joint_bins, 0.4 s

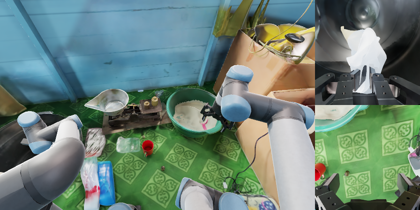R joints -204 -116 117 -88 -89 19, 326 -216 440, -4 3 -100, -68 -73 1, 85. L joints -145 -73 106 -139 -82 -138, 405 714 200, 13 27 -95, 7 96 28, 8. Camera -43 71 1008, 66 -4 -75, -4 -100 1

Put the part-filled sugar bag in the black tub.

128 128 128 128 128 128 255 128 128 128 128 128 128 1
